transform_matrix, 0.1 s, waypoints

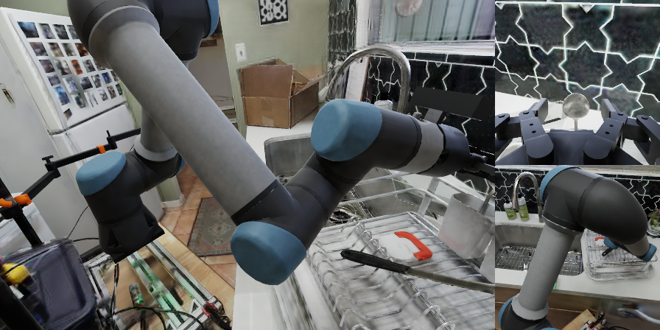R 407 -652 217, 78 -49 -39, -53 -85 0, 65. Camera -88 -652 435, 58 69 -44, 71 -69 -14
matrix: 0.329 -0.530 0.781 0.407 -0.206 -0.848 -0.489 -0.652 0.922 0.000 -0.388 0.217; gripper: 0.065

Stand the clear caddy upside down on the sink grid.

matrix: 0.340 -0.528 0.778 0.389 -0.212 -0.849 -0.484 -0.633 0.916 0.000 -0.400 0.259; gripper: 0.085
